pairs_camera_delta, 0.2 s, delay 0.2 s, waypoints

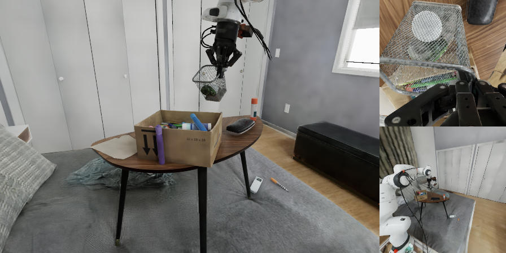R 107 -182 746, -12 96 25, 82 24 -51, 6. Camera 292, -3 -95 -31

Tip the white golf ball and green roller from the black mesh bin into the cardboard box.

position x=-46 y=+41 z=-61 rotation rx=+24.1 ry=-5.8 rz=-17.1 grip=-6
